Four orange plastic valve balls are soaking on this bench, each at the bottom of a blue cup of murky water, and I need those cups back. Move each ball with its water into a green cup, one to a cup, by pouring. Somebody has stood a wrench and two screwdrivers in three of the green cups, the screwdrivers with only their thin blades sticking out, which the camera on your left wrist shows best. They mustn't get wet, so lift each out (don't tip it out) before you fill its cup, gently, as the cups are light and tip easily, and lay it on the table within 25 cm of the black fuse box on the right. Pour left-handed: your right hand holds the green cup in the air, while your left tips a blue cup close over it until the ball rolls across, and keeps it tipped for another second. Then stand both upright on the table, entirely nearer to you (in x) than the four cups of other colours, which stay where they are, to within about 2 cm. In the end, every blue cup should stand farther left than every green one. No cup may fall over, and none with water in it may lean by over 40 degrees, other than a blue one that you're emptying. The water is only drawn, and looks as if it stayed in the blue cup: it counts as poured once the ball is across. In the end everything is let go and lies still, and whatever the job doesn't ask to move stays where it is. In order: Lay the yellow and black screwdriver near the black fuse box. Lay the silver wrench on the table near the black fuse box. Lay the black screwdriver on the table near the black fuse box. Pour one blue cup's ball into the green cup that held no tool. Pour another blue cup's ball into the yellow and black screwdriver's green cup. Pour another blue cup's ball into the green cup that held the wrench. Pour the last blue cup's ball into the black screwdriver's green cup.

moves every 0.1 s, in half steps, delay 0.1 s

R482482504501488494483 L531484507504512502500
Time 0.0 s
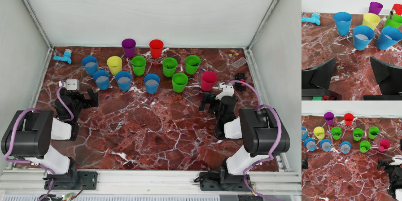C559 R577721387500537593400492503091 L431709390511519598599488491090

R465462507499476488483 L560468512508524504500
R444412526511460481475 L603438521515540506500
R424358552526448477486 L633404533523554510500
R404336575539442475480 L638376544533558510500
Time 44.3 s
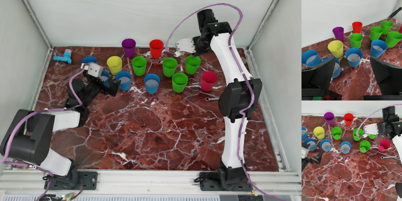C559 R566679427501586551520550416005 L462689398549505587587499450090

R498510501
R498510501
R498510501
R498510501
R515506509506512518497
R531504517514524535497
R558502518521538552497
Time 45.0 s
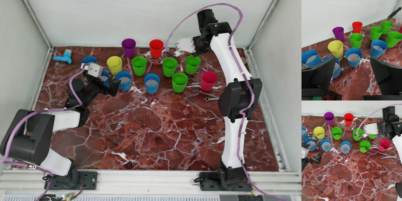C559 R566680428500586551517550415005 L462689398549505587587499450090

R582480514528548565497
R592448514539554569497
R591426515545554571497
R578428518548554571497
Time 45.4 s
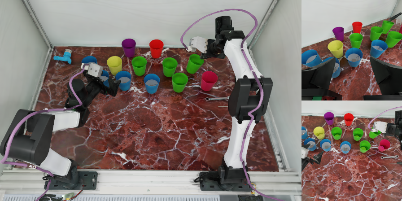C559 R582688428493583555481553418005 L462689398549505587587499450090

R567442521549552573497
R548470513548552574497
R531488507549552573497
R510500497549550573497
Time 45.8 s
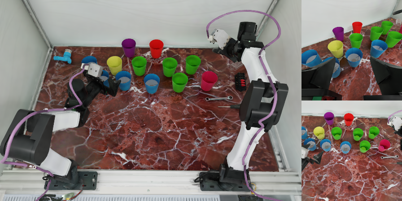C559 R594688428489572569445554436005 L462689398549505587587499450090

R499498496552550573497
R498496494555550574497
R501494494557552573497
R505498494554550569497
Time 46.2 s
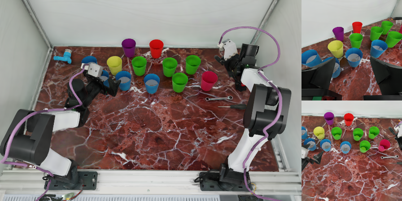C559 R596704421490559580412533465005 L462689398549505587587499450090

R508502494550550565497
R510510497545542551497
R514524499538536539497
R514540505526524523497
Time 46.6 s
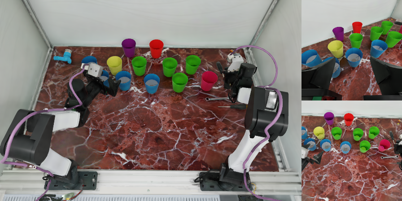C559 R595714415494548588401509488005 L462689398549505587587499450090

R514558502513516513497
R512544503508510504497
R512526506507506499497
R512504509509504498497
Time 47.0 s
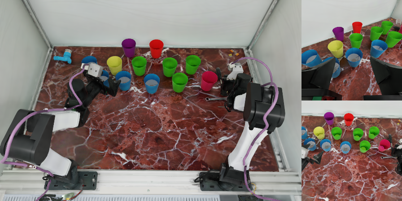C559 R595726413497544590400498497005 L462689398549505587587499450090

R511502504506504498497
R510500500
R510500500
R510500500
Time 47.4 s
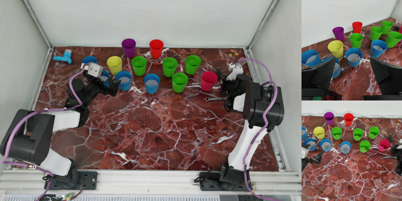C559 R595726414498542591400498498005 L462689398549505587587499450090

R510500500
R508500501502502499522
R506500501502502499522
R503500500502502499519
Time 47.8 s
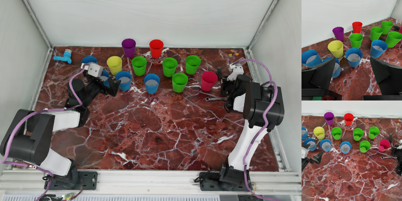C559 R596726414499541591400499499015 L462689398549505587587499450090

hold
R499504498
R498504497
R496504498
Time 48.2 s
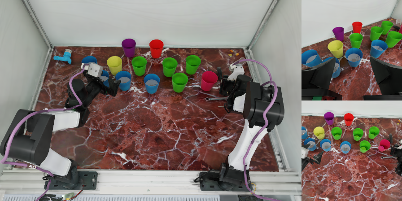C559 R597726414500540592400500500025 L462689398550505587587499450090

R497502500
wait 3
R499486493502500499500 L510504500498500501500
R499470486504500499500 L521506501497498502500
R495448471507498499509 L538510500492498503500
R493420462509496498509 L551514501491498505500
R487386454510488500519 L554514504489496506500
R484374444507482502513 L556512507489496506500
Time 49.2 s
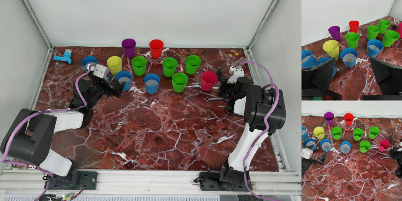C559 R596723409500541591400499500035 L468690396551507586586499449090

R477370432504476505521 L555512508488494507500
R470376422499470506513 L555512508486496508500
R451390427501468502520 L555508508488496507500
R433404433503466500512 L555508508488496507500
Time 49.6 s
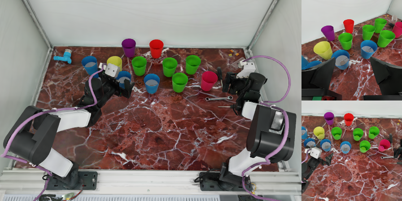C559 R596703403495534594400499495057 L477690396551511586586499449090

R399440445503466498519 L555514508488496507500
R375468450502468499512 L555518505489496506500
R344488457503464500519 L549532505489496506500
R343496458503468500512 L545540506488496504500
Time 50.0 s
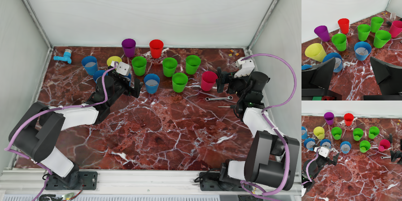C559 R582689394480529594402500479081 L487691396551516585586500449090

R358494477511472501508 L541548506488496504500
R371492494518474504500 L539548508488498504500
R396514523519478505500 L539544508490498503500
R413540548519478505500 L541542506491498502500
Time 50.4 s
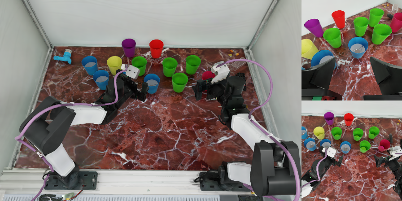C559 R558691390462527588408500460090 L493699395550523584586501449090

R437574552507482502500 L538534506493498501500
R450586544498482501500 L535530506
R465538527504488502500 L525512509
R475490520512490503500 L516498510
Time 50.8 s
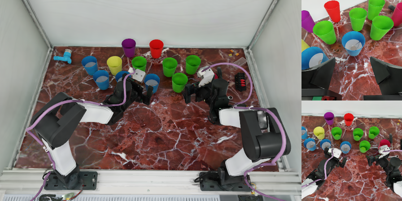C559 R550709395456533584411497454090 L497707395549529582586501448090

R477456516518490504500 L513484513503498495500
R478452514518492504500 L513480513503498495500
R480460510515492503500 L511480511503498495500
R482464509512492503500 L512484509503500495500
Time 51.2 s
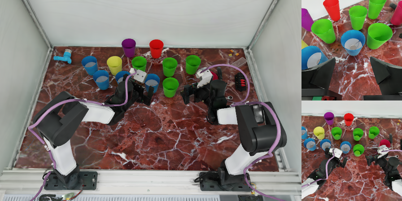C559 R549710397455531584412498453090 L498707395548529583586501449090

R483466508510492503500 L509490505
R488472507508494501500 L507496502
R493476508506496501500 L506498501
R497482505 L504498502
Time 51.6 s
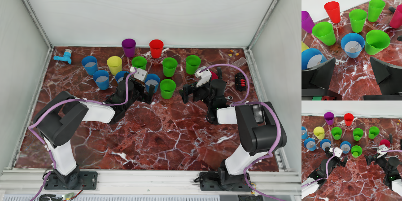C559 R547708397452528583413498451090 L499706396548528583586500449090

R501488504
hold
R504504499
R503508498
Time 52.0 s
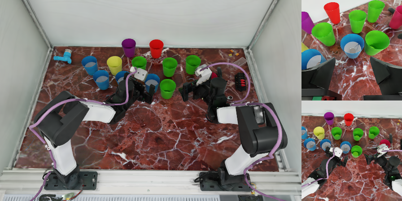C559 R546705398451525583414499450090 L499706396549527583586500449090

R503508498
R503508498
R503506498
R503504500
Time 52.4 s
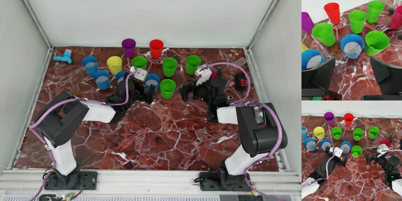C559 R546705398451526583414499450090 L499706396549527583586500449090

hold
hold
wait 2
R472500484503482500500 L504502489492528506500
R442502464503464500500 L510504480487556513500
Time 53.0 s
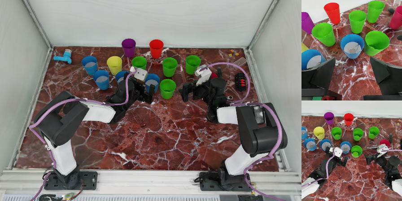C559 R546706398451527583414499449090 L500706396549527583586500449090

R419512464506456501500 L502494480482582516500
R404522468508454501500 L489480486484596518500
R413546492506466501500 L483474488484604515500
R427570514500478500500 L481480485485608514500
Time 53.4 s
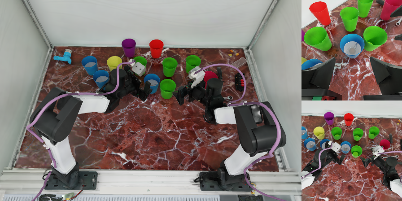C559 R536706394437525574424500435090 L497704400568535564569500427090

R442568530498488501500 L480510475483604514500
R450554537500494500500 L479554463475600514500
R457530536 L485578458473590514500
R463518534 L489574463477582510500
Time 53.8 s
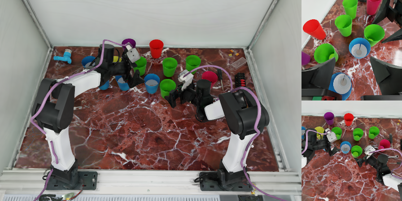C559 R528717397432528568429499429090 L494700409586540533534504406090

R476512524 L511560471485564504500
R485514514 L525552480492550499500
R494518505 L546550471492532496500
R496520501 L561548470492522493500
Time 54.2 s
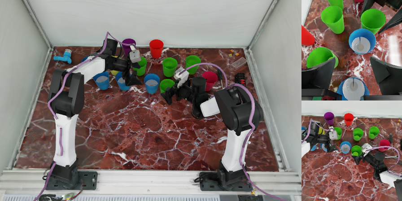C559 R524716401431526568430500429090 L495709414589545510509505401090

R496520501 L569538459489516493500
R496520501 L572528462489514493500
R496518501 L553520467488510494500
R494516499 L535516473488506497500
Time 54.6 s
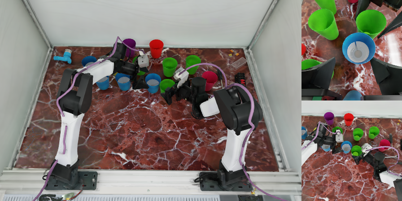C559 R524717401432526568430500429090 L504715411589545504502504400090

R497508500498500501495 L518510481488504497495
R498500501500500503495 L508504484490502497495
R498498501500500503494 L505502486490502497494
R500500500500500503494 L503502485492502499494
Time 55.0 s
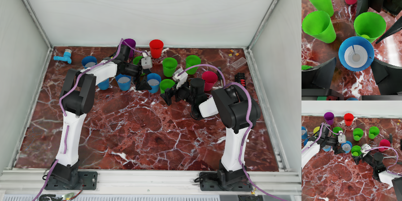C559 R523719401432526568429500429086 L507716410590544502501503400086

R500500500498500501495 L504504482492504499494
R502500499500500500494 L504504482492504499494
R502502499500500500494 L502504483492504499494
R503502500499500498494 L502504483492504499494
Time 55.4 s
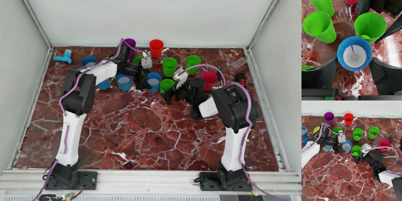C559 R523719401432526568429499429079 L507716411590544503501503400078

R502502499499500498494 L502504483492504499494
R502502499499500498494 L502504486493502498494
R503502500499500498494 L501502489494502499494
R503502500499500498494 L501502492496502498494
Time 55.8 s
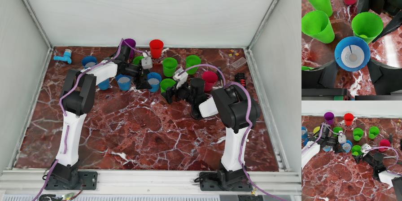C559 R523718401432526568429499429071 L507716409590544501501501400070

R502502499499500498494 L499502493497502500494
R503502500499500498495 L501502494497502500495
R502502499499500498495 L499502496500500500495
R502502499499500498507 L500502497500500500507
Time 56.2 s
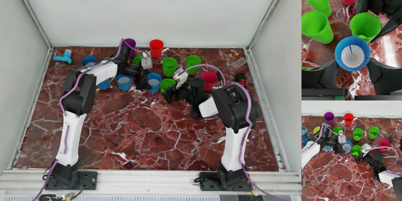C559 R523718401432526568429499429070 L507716409590544500500499400070

hold
hold
hold
hold
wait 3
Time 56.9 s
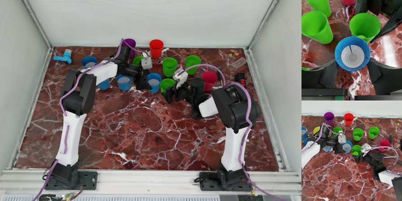C559 R523718401432526568429499429070 L507716409590543500500499400070

hold
hold
hold
hold
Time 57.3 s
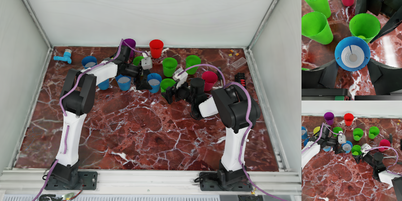C559 R523718401432526568429500429070 L508716408590543500500500400070

hold
R498492491496498501500 L495488497497498502500
R495482487494494502500 L491476492495498504500
R480458465494482505500 L481450482494498505500
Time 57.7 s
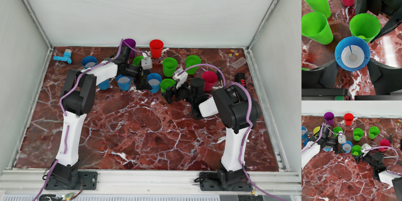C559 R523719401432527568429500429070 L508716408590543499500500400070

R462434448497468510500 L470426475491500505500
R440408423504450518500 L455396469494500505500
R425396404507438522500 L446366473
R416396386508430524500 L442340477510500497500
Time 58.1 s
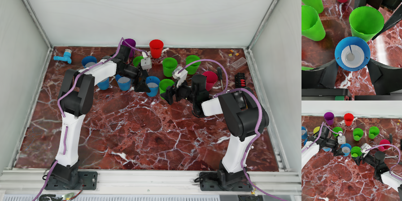C559 R520711395424528559438495422070 L505714402588547494500488401070

R410404372506424523500 L435328485516500495500
R414410374504426522500 L437330488519500492500
R419412380504430522500 L446334489521502491500
R432422403505442519500 L464354483523504490500
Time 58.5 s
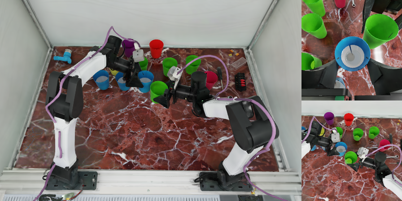C559 R509698380407519533465492406070 L496697398587548496502488401070

R444426425505452516500 L479368476523504487500
R460440452505468513500 L494394469521504488500
R474454470506478511500 L504416466519504488500
R484466480505486509500 L506440475514504489500
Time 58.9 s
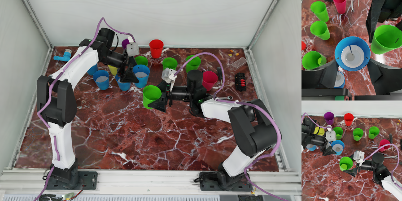C559 R502691371402514515484491402070 L493686396588548498502493400069

R487470487506490508500 L509454488513504490500
R487470490506490508500 L508456504514504489500
R488470491506492508500 L505456509515502490500
R488470491506492508500 L503456508515502490500
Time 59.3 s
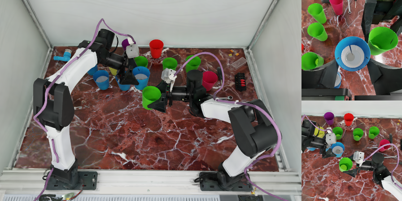C559 R502691369402513512487490401070 L493684392588548498501493400069

R488472494508494507500 L503456508515502490500
R490474497508494507500 L503458508513502490500
R496482501506498505500 L501462504511502491500
R500490503 L501472504508502494500
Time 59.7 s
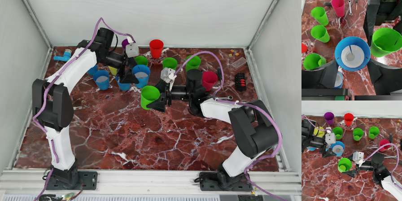C559 R500688368401511509490491401070 L494681392589546499501497400069

L501482504505502496500
L501492504
R501506502 L499494506
R501506502 L499496506
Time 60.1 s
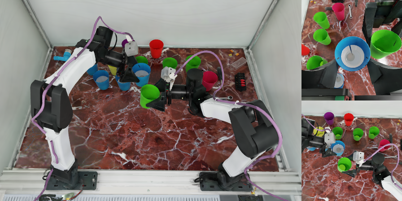C559 R500686368401509509491493401070 L494679392590544499500499400069

R501506502
R501506502 L498504501
R503506500 L497510500
R501506502 L499512498
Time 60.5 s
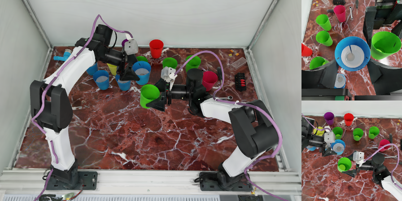C559 R500686368401509509491493401070 L494677393590543500500501400069

R501506502 L499512498
R503506500 L499510498
R501506502 L500510500
R501506502 L498510501
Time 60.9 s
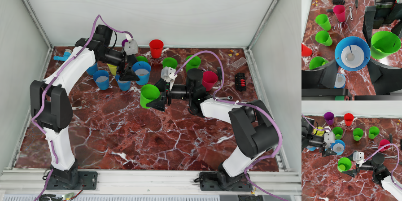C559 R500686368401509509491493401070 L494677392590544499499500400069

R503506500 L498510501
R502506499 L494506502516500510500
R502506499 L490502503532500521500
R502506499 L492492499553502532500
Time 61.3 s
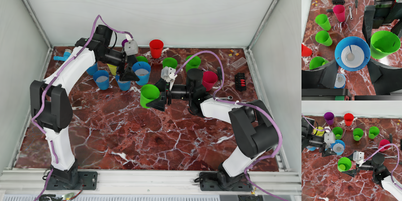C559 R500686368401509509490493401070 L494677392590544499499501400069

R502506499 L489480493569502540500
R502504499 L500462480580506541500
R502504499 L504450479588506541500
R502504499 L504450492592504540500
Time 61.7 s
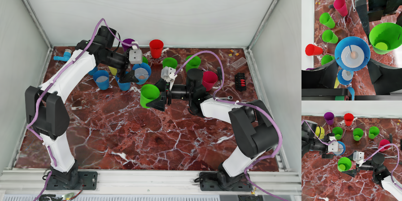C559 R500686368401509509490493401070 L494675389583556509492527404069

R502504499 L501456502593502541500
R502504499 L500462510593500541500
R502504499 L498460514595498540500
R502504499 L498460514595498537500
